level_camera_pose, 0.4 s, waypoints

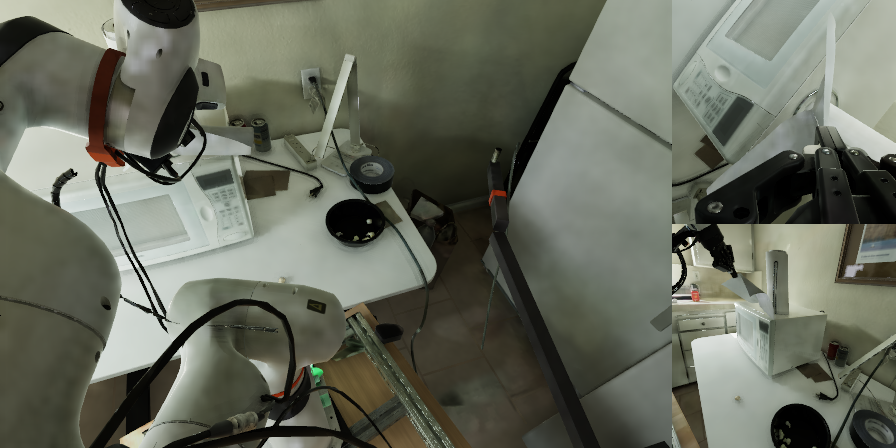R -325 380 569, -43 77 48, -73 -61 32, 3. Camera 862, 0 74 67, 100 0 0
R419595392457577548427439532003

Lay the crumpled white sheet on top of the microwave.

R402593390458581541425444534000
